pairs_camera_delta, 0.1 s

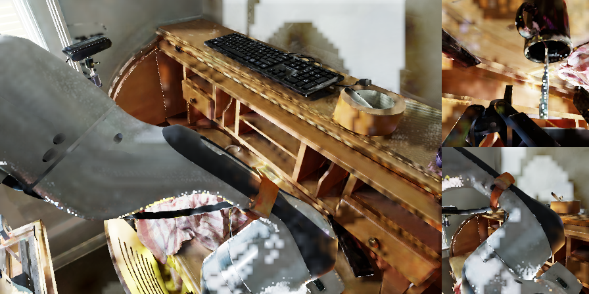R 143 239 604, 22 1 98, -97 -13 22, 70. Camera 730, 0 -77 -63

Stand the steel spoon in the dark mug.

position x=-18 y=-5 z=-1 rotation rx=+0.2 ry=-2.0 rz=+1.7 grip=-1
